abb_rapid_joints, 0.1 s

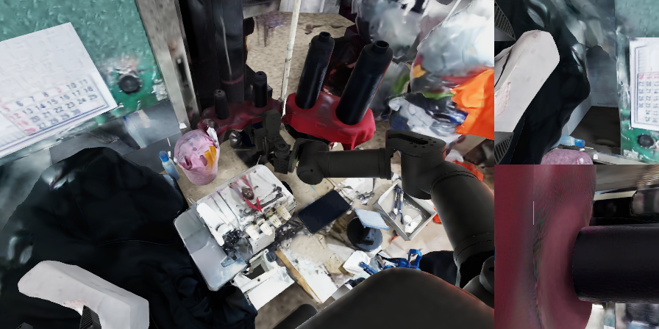R joints 118 -132 -90 -84 -80 -16 -45, 681 -296 58, 96 -15 -23, -16 -99 0, 37. L joints 25 11 49 -161 29 62 -35, 365 327 190, 92 -27 -29, -28 -96 -1, 94. Camera 165 53 699, 47 -30 -83, -53 -85 0
T_ROB_R: MoveAbsJ [118.5,-132.0,-90.4,-83.6,-80.3,-16.1,-44.5], vmax, fine, tool0;
T_ROB_R: g_MoveTo 36.9;
T_ROB_L: MoveAbsJ [25.2,10.8,48.5,-160.9,29.4,61.9,-34.9], vmax, fine, tool0;
T_ROB_L: g_MoveTo 94.4;

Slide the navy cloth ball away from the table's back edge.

T_ROB_R: MoveAbsJ [118.2,-134.8,-90.9,-79.6,-81.0,-15.8,-44.1], vmax, fine, tool0;
T_ROB_R: g_MoveTo 36.4;
